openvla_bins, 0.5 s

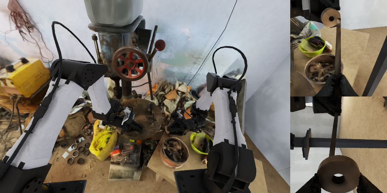R 127 178 586, -96 25 -13, 7 66 75, 38. L -28 172 595, 94 33 8, -16 63 -76, 7. Camera 915, 6 -76 -65

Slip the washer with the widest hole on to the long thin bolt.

124 129 125 127 126 128 0 128 128 128 128 128 128 0
